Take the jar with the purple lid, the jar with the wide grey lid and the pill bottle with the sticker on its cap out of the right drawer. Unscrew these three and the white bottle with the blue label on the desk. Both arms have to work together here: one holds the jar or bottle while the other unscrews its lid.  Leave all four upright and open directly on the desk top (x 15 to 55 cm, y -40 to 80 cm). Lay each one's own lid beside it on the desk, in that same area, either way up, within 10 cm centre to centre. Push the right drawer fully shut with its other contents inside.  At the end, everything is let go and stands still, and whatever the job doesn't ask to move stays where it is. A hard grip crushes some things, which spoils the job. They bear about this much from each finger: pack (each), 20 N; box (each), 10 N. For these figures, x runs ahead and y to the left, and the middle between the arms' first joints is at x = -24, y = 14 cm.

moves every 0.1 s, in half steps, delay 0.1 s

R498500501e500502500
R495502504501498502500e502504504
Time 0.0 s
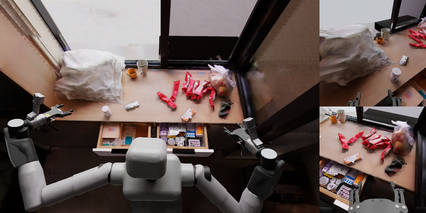C563 R598729339473557577594497535071e597741228 L357729367540558571587500451071e367709248

R490506507502496504500e501510508
R485508511502494505500e504516514
R480510515503494507500e504522518
R472510521503490507500e506524524
R467510523504488509500e508528529
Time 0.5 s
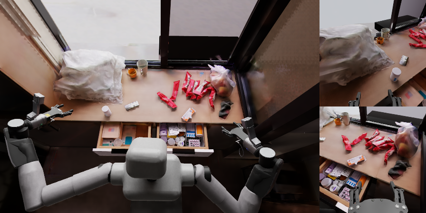C563 R595731341468555577592500538071e597744231 L357729367540558571587500451071e367709248

R459510527504486509500e508530534
R454510529505486511500e508534538
R444508531505482511500e509534544
R438506534505480511500e509534551
R432502534506478508500e509532555
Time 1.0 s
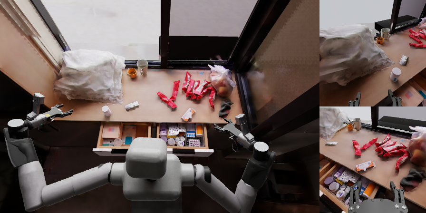C563 R583734348453549574586507550071e599751240 L357729367540558571587500451071e367709248

R425498533508476508500e509530560
R418494532507474506500e509528564
R415492531506472504500e511522569
R409488527507472501500e510518572
R408486523506472499500e509514575
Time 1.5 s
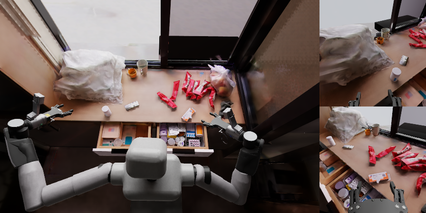C563 R564734356436543563573509568071e601758255 L357729367540558571587500451071e367709248

R406484520507470497500e510506577
R404482514507468495500e511500578
R406484509508470492500e508494577
R409484503509470490500e509488575
R414488499509472485500e508480573
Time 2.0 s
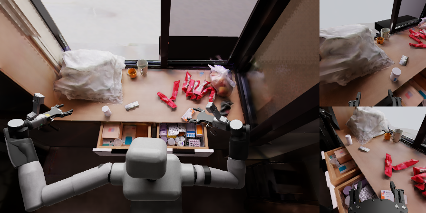C563 R541732360423543547554504584071e604759273 L357729367540558571587500451071e367709248

R417492495507474482500e508472573
R423496490506474480500e508466568
R432498489508476479500e509462564
R440502487507478477500e508458558
R449508488508480474500e508452553
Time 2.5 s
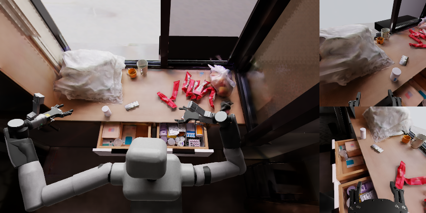C563 R522732358422554532533493594071e606751289 L357729367540558571587500451071e367709248

R459512487508484474500e509450546
R469514490508486473500e509448540
R477518493506488473500e507444536
R486518493506490473500e508444529
R495520498506494473500e507444521
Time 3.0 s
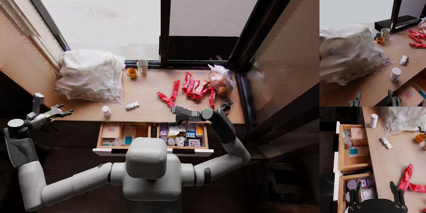C563 R513737355432569525518483597071e607739299 L357729367540558571587500451071e367709248

R502520499506496473500e507446516
R510520502506498473500e507448510
R516520502507500475500e507450506
R519518505506500478500e506454499
R524516505504502479500e505456498
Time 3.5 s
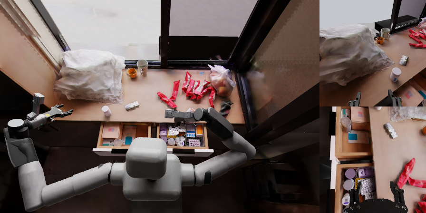C563 R514743355448582526510476597071e609727303 L357729367540558571587500451071e367709248

R527514506505504481500e505460496
R527512508505504482500e506464493
R527512508503504483500e505466491
R527508508502506486500e503470492
R527506506503506488500e505474491
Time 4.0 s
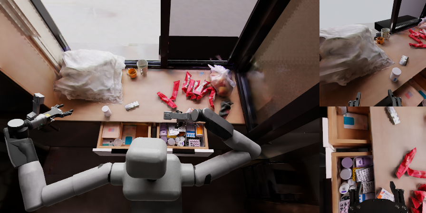C563 R521747356463588529509473596071e610718301 L357729367540558571587500451071e367709248

R527506506501504488500e504478489
R522504506502504490500e503480492
R518502505503504492500e503484492
R515502504502504495500e503490492
R512502503e502492495
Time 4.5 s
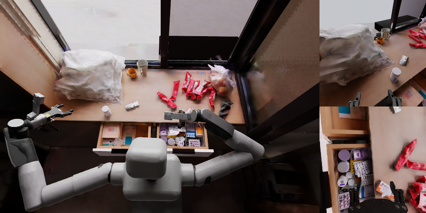C563 R526749357471591531509471595071e611714300 L357729367540558571587500451071e367709248

R510500502e500496496
R504500500e500498500
hold
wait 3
R494500501499498498500e495496509
R477502497495490498500e489488525
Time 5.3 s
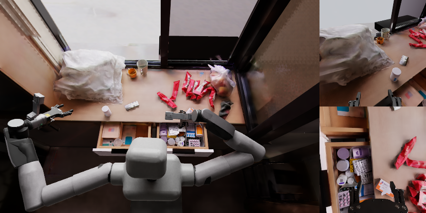C563 R527749357472591531510470595071e611712300 L357729367540558571587500451071e367709248

R453506492490478498500e479478542
R433510488486466498500e468466556
R421512485485460496500e456452568
R418514482483458492500e442438572
R419518481482458488500e427422572
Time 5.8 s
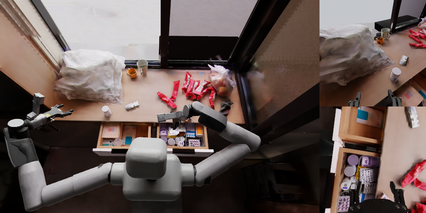C563 R513752353468594513485481597071e603705310 L357729367540558571587500451071e367709248

R426520487484460483500e413408565
R438522494487466480500e400398551
R454520505489472476500e392392532
R470516522494480476500e386392513
R482510539500488476500e385398496
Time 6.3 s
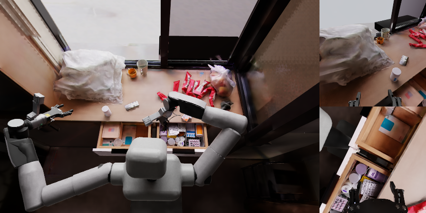C563 R497757350481598490454500589071e581683323 L357729367540558571587500451071e367709248

R495502553507494477500e387408482
R501492561513498479500e393420471
R507482565514502483500e406434465
R507476560516502486500e421450465
R507476551516502491500e441464469
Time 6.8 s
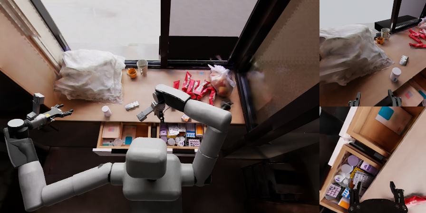C563 R495757362497600494450503587071e557664319 L357729367540558571587500451071e367709248

R506484533510502493500e462478479
R505492515505502496500e483492492
R502498504
hold
hold
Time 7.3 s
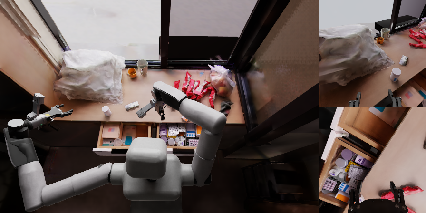C563 R496754367500600500451500587071e550660315 L357729367540558571587500451071e367709248

hold
L503508503e498502501
L516530511502506499500e498504505
L533556520505514498500e496510511
L552582528507520497500e492514517
L568598529510522493500e492518521
L582606527513524490500e491518524
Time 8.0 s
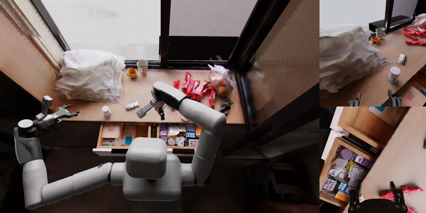C563 R496754367500600500451500587071e550660315 L364741371547553570582502443071e366711250

L590604519515522485500e492518526
L594596511514520483500e492518526
L590584502514516483500e493518523
L583568496513512481500e494514522
L568554492512506482500e495512518
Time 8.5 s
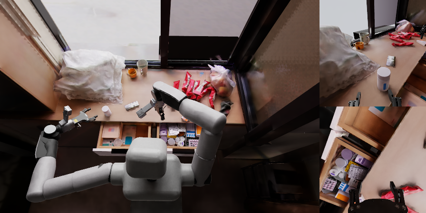C563 R496754367500600500451500587071e550660315 L386764375565535568572502430071e364715256

L551540493510504487500e498508514
L533522494505502491500e498506510
L514508498e500502504
L504500500
hold
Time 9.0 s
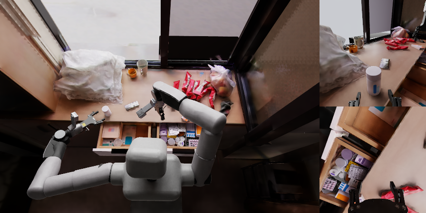C563 R496754367500600500451500587071e550660315 L394770374569526568570500429071e364716259

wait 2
L521506519
L538512536
L547514536
L540512531
L529510522
